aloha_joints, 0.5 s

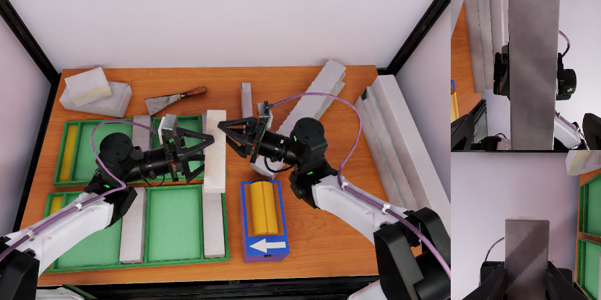R joints 25 96 52 44 -45 90, 367 -7 260, 35 94 0, 0 0 -100, 24. L joints -23 86 42 43 51 -90, 314 26 259, 27 -96 -1, 2 0 100, 85. Camera -6 1 870, 47 -2 -88, 0 -100 2
[-0.408, 1.506, 0.730, 0.758, 0.894, -1.574, 0.96, 0.435, 1.669, 0.900, 0.766, -0.792, 1.570, 0.27]

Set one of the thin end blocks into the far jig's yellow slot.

[-0.408, 1.508, 0.730, 0.762, 0.894, -1.574, 0.48, 0.435, 1.669, 0.900, 0.766, -0.792, 1.570, 0.19]
